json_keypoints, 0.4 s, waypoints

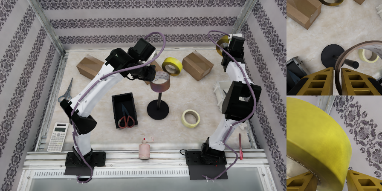R 530 -503 221, 73 -52 -45, -38 -85 37, 32. L 300 -24 313, 36 -39 -84, -41 -88 24, 7. Camera -169 3 961, 49 1 -87, -1 -100 -1
{"right": {"points": [442.3, -440.4, 274.5, 539.8, -480.3, 211.2, 519.9, -524.8, 230.4]}, "left": {"points": [256.1, 23.2, 414.3, 294.4, -36.2, 316.4, 305.4, -12.2, 309.9]}}

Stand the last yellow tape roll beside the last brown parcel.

{"right": {"points": [442.9, -439.3, 229.2, 532.5, -493.6, 169.9, 524.9, -510.6, 177.4]}, "left": {"points": [263.8, 21.7, 408.2, 297.4, -38.1, 309.3, 307.3, -21.4, 304.6]}}
